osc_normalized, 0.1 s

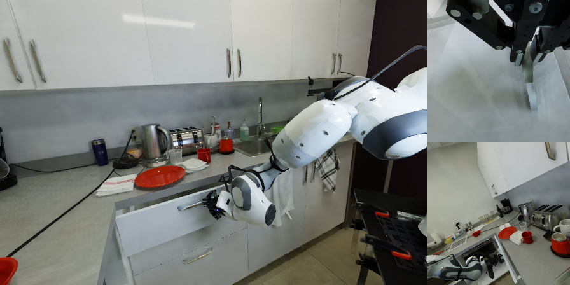R 795 129 -78, 94 -23 -25, 22 -15 96, 14. Camera 371 700 380, 51 -83 -24, -86 -50 -8

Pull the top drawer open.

[-0.063, 0.047, 0.000, 0.000, 0.000, 0.000, 1.00]
